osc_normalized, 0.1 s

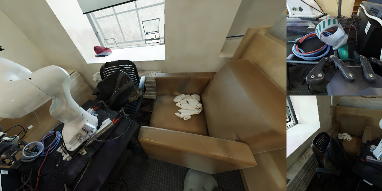R -345 250 1, 25 -88 -39, -96 -28 0, 52. Camera 15 -549 543, 52 48 -71, 52 -84 -18

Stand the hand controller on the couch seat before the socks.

[0.004, -0.014, -0.008, 0.000, 0.000, 0.000, -0.19]
